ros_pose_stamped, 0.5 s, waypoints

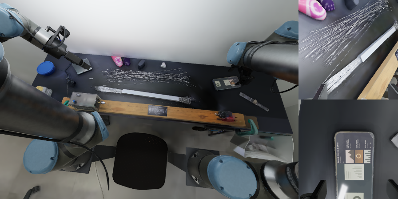R 479 -481 65, 0 0 -100, -97 -26 0, 87. L 397 303 151, -10 -68 -73, -45 -62 64, 87. Camera 49 -38 671, 38 3 -93, 10 -99 1
right_pose: {position: {x: 0.4793, y: -0.4807, z: 0.0646}, orientation: {x: -0.793, y: 0.609, z: -0.001, w: 0.002}}
right_gripper: {position: 0.0874}
left_pose: {position: {x: 0.3967, y: 0.3029, z: 0.1515}, orientation: {x: 0.900, y: -0.236, z: 0.040, w: 0.365}}
left_gripper: {position: 0.0871}

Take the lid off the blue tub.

right_pose: {position: {x: 0.4794, y: -0.4806, z: 0.0647}, orientation: {x: -0.793, y: 0.609, z: -0.001, w: 0.002}}
right_gripper: {position: 0.0876}
left_pose: {position: {x: 0.4304, y: 0.5345, z: 0.0725}, orientation: {x: 0.954, y: -0.266, z: 0.032, w: 0.131}}
left_gripper: {position: 0.0876}
